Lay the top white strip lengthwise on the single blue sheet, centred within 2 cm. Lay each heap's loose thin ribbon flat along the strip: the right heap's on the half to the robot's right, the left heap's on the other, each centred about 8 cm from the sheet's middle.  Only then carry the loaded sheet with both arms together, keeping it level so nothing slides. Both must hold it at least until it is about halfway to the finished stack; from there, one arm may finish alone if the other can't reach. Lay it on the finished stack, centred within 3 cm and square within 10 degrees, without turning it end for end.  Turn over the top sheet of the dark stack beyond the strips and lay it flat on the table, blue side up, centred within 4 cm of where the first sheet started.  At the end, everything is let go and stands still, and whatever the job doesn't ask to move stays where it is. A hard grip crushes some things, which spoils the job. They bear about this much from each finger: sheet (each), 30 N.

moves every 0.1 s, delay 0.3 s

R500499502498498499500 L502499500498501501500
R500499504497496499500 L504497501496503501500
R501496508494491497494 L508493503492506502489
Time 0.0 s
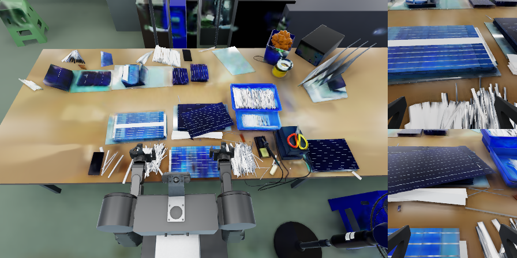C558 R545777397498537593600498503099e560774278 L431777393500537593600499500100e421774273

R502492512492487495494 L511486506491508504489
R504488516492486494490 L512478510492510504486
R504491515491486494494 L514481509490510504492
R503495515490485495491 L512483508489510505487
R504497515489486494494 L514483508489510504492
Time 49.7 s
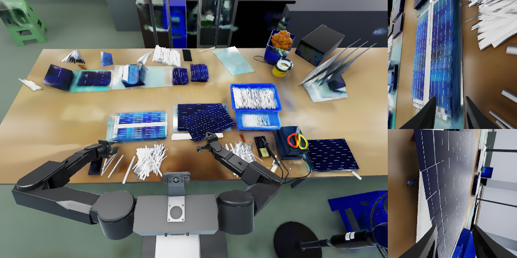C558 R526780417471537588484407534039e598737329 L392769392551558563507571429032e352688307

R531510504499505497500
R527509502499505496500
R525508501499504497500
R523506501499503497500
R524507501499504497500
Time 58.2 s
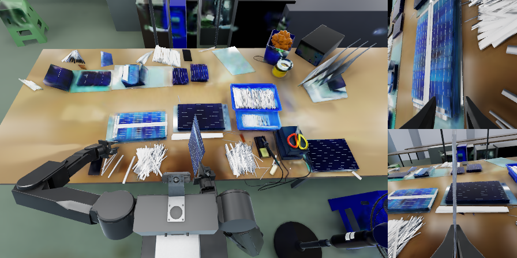C558 R511736351479513597597516519002e576769273 L392769392551558563507571429032e352688307

R499515497496502519500
R500520497496502517500
R504520499497503516500e505493475
R505525500496503516500e503491469
R507530500495504516500
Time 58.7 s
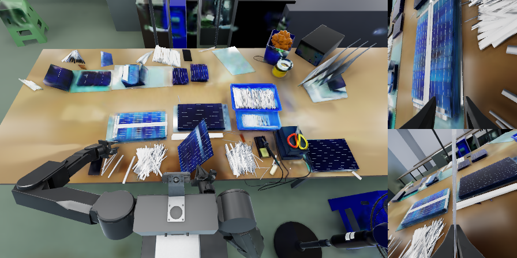C558 R509742350477512597584552514002e576768268 L392769392551558563507571429032e352688307

R506533501495504515500
R506535501495504515500
R505538501495504516500
R505539501494504516500
R505542501494504515500
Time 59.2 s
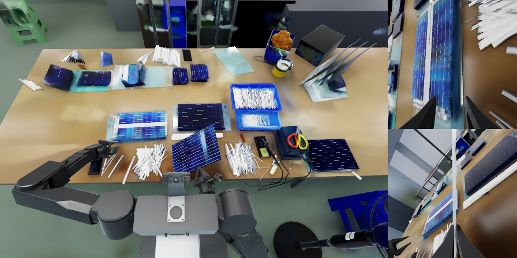C558 R511750351476507597562578510002e578764258 L392769392551558563507571429032e352688307

R504541501495504516500
R504546500493504517500e485500484
R504547500493504517500e484501486
R504547500493504517500
R503547500493502517500
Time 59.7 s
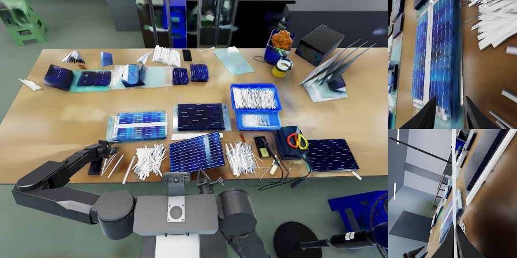C558 R513763353478503597534594505002e579762252 L392769392551558563507571429032e352688307

R503544500494502514500
R501541499494502511500
R498533500494501507500
R497526500495501502500
R497517500496501502500
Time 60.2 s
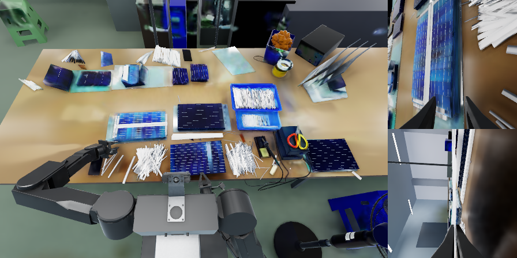C558 R516780353480504598505600497002e576762249 L392769392551558563507571429032e352688307

R497513500496501502500
R497506500495501501507
R496503500494501501507
R495496500493501502513
R495493500492501502510
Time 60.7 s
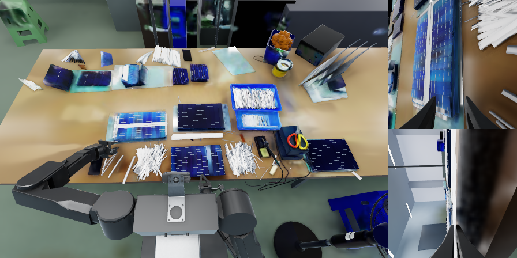C558 R516788353480508598502600492002e575763250 L392769392551558563507571429032e352688307

R496492500491500503508
R496494500489501503500
R497494500489501501505e489503496
R496494501489501502500e488505499
R495492503489502504506
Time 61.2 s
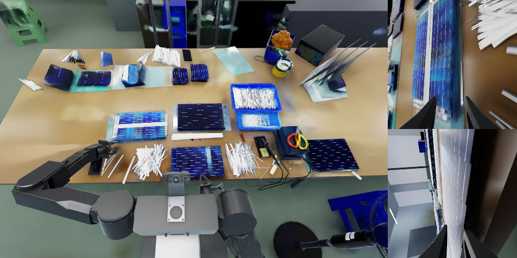C558 R516790354480527594504596473017e574763250 L392769392551558563507571429032e352688307

R495493503489501503500
R497492504489501502505
R496493504489501502500
R495493501491501502505
R495494498493502502500
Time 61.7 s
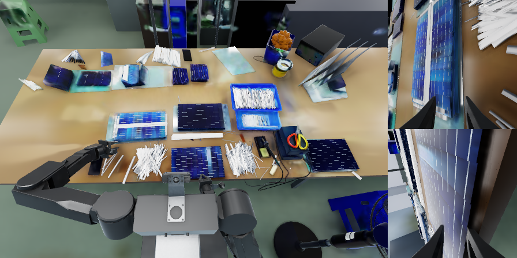C558 R516791353481548586505588452024e572764251 L392769392551558563507571429032e352688307

R494496491496501503500e486502492
R494496488498501503500
R498495481
R499494475
R503485476
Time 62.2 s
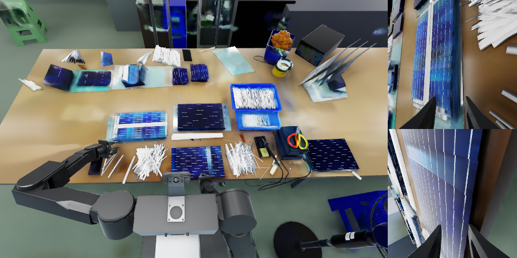C558 R516790353481560577505579439030e569767254 L392769392551558563507571429032e352688307

R506478479
R507477486
R506482489
R503492492
R501498494
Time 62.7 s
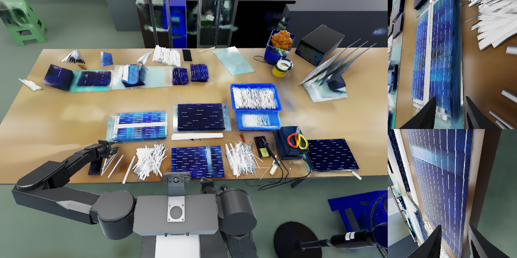C558 R518783344481561577504579439030e569764247 L392769392551558563507571429032e352688307

R499503495
R499504495
R499504495
R499503496
R499502498
hold
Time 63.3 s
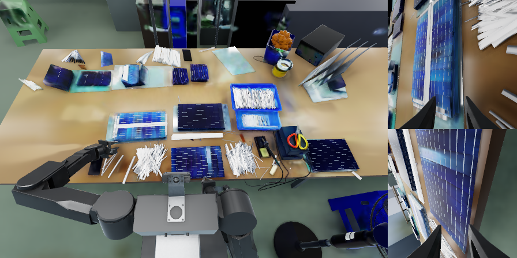C558 R519779343481560578503579439030e570763245 L392769392551558563507571429032e352688307

hold
hold
hold
hold
hold
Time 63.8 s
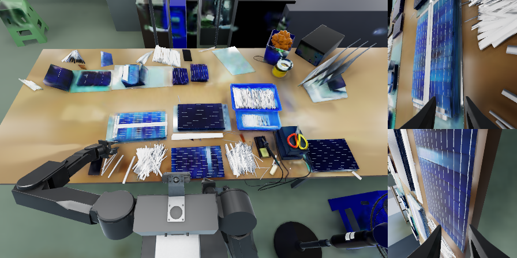C558 R519779342481561577503579439030e570762244 L392769392551558563507571429032e352688307

hold
hold
hold
hold
hold
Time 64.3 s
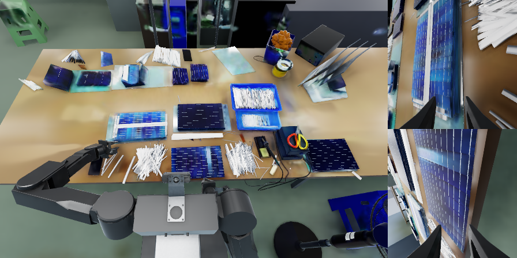C558 R519779342481561577503579439030e570762244 L392769392551558563507571429032e352688307

hold
hold
hold
hold
hold
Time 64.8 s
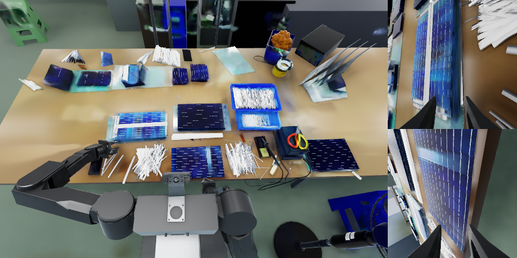C558 R519779342481561577503579439030e570762244 L392769392551558563507571429032e352688307

done
